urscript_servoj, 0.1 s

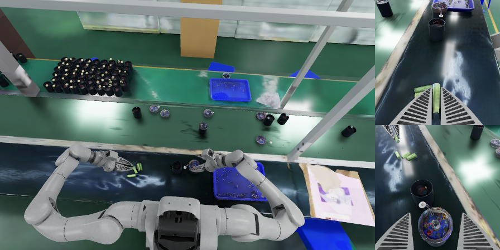R joints -70 -60 -11 -140 31 -58 43, 384 -60 109, 22 63 -74, 95 -33 0, 87. L joints 124 79 -36 -94 -34 -7 -72, 335 331 96, 11 -66 -74, -99 -15 0, 12. Camera -129 -20 1301, 55 2 -83, 6 -100 2
servoj([-1.2160, -1.0516, -0.2001, -2.4508, 0.5374, -1.0120, 0.7436]) # right
rq_move(69) # right
servoj([2.1690, 1.3712, -0.6271, -1.6473, -0.5857, -0.1271, -1.2541]) # left
rq_move(229) # left

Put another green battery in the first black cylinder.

servoj([-1.3118, -1.0685, 0.0023, -2.4516, 0.6007, -1.0543, 0.7526]) # right
servoj([2.1820, 1.4079, -0.6641, -1.8418, -0.6055, 0.0418, -1.1670]) # left
rq_move(241) # left
